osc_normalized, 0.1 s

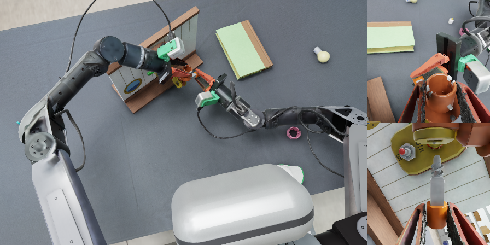R 539 -80 159, 83 55 1, 22 -36 91, 18. L 526 -28 247, -16 -80 -57, -98 8 16, 29. Camera 164 69 1029, 26 -7 -96, -25 -97 0

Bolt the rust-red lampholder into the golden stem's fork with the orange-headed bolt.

[0.000, 0.000, 0.000, 0.000, 0.000, 0.000, 1.00, 0.000, 0.000, 0.000, 0.000, 0.000, 0.000, 0.80]
